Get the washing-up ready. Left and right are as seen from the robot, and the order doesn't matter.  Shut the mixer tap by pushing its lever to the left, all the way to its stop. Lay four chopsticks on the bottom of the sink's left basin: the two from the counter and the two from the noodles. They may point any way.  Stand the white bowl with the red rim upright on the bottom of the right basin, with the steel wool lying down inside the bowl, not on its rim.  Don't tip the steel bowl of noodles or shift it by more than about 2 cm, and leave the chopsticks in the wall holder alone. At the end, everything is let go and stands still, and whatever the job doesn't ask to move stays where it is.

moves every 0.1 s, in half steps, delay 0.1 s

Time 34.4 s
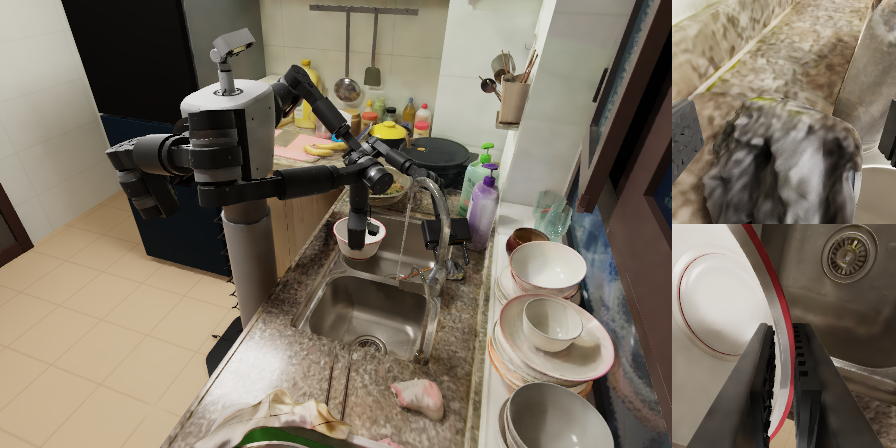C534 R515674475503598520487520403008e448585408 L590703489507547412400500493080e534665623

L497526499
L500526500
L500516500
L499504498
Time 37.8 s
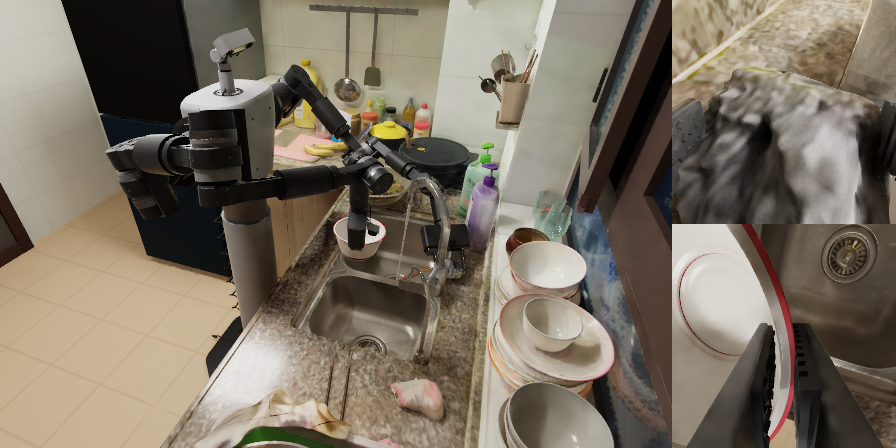C534 R515674475503598520487520403008e448585408 L589706488506546411400499493074e533665621

L503494501
hold
hold
L498476507502500499490
L499454513504500500490
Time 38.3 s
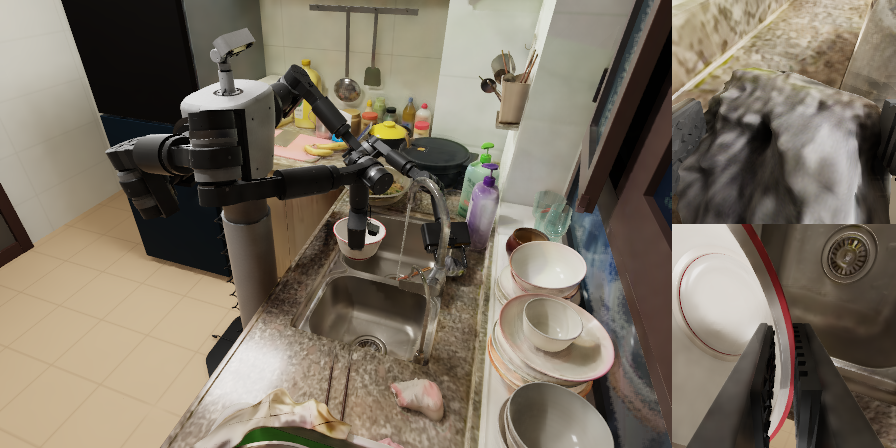C534 R515674475503598520487520403008e448585408 L589704488506546411400499493074e535663623

L495456549515496499490
L491464580523492500490
L490474600530494500490e527496580
L491470603530494500490e515504563
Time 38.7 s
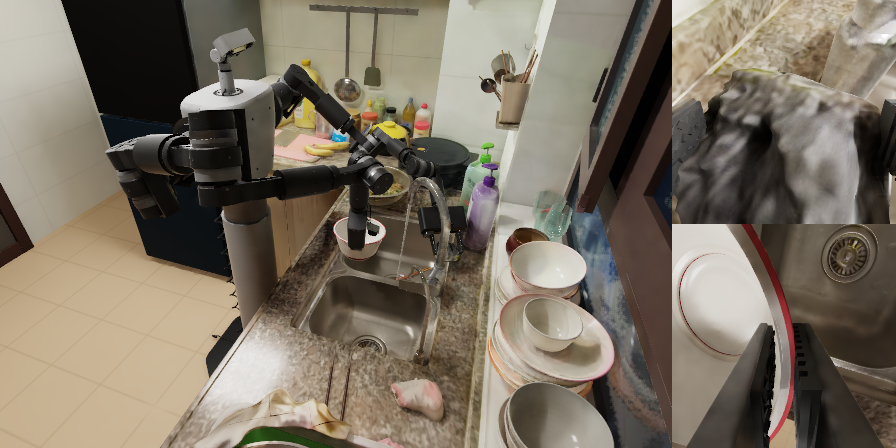C534 R515674475503598520487520403008e448585408 L587696499508558419401498489074e541660635

L488462596526492501490
L487468598527492503490
L485464597529492502490e512486538
L484462595529492502490e507490525
